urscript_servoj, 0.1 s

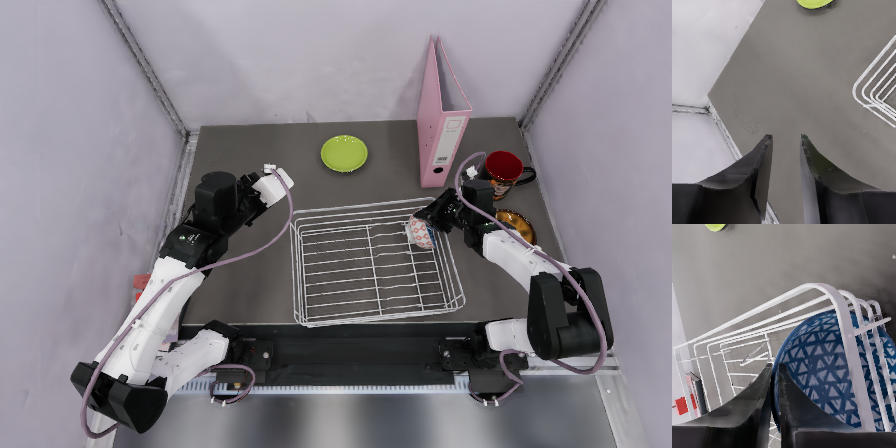R joints 8 77 37 3 -20 48, 337 -177 123, 69 44 -58, -19 -66 -72, 7. L joints -22 55 59 -30 1 40, 302 214 284, 82 -33 -46, -56 -61 -56, 24. Camera -154 16 964, 48 3 -88, 0 -100 -3
servoj([0.1378, 1.3375, 0.6510, 0.0475, -0.3426, 0.8323]) # right
rq_move(235) # right
servoj([-0.3784, 0.9677, 1.0251, -0.5313, 0.0098, 0.6983]) # left
rq_move(186) # left

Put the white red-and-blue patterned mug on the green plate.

servoj([0.0835, 1.3329, 0.6593, 0.0559, -0.4563, 0.8814]) # right
rq_move(255) # right
rq_move(187) # left
